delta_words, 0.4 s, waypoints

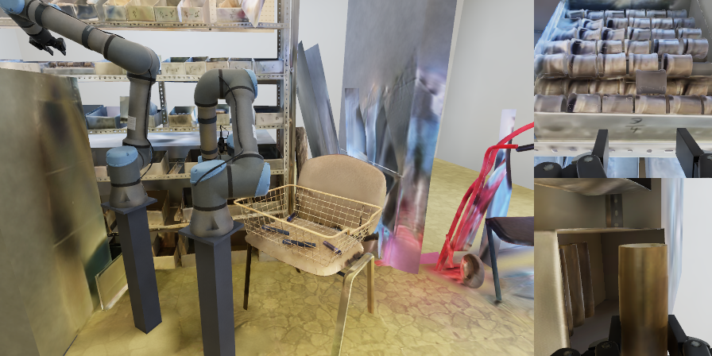R -175 323 1634, -7 32 95, -2 -95 32, 32. L -1005 -179 1476, -12 47 88, 99 0 13, 50. Camera 647, 0 29 96, 100 0 0

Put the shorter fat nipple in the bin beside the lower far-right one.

R left 6 down 19 away 113 tipaway 2 close 32 L right 0 close 1
